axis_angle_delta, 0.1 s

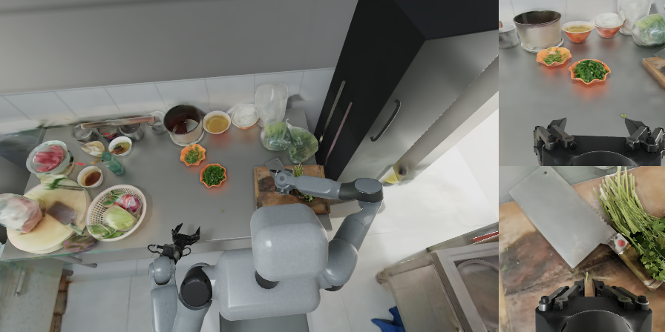R 488 -172 55, 25 -8 -97, -34 -94 -1, 14. L 296 321 191, 78 -23 -57, -28 -96 1, 89. Camera -88 39 1430, 48 -2 -87, -9 -100 -2

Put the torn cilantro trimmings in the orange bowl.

right position: 0.2 0.0 -0.6; rotation: -0.23 0.64 0.73 0.3; gripper: 1.5
